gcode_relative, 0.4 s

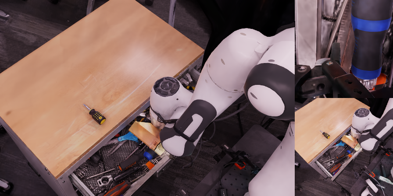R 386 57 -67, 1 0 -100, 99 11 1, 54. Camera 23 464 1088, 38 -36 -85, -68 -73 0

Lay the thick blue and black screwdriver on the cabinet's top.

G91 G1 X-0.1 Y0.0 Z-11.6 A0.0 B0.0 C0.0 S54.6
